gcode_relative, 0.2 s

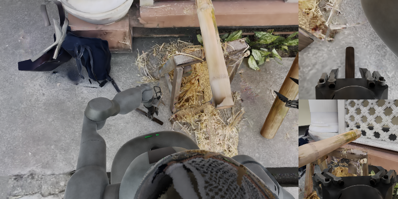R 297 -575 552, 84 47 -27, 50 -87 3, 97. L 322 -39 39, -37 -18 -91, -77 60 20, 52. Camera 126 36 1263, 26 -4 -96, -16 -99 0

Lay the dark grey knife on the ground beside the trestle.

T2 G91 G1 X6.4 Y8.2 Z9.8 A3.7 B-5.2 C-0.9 S52.7
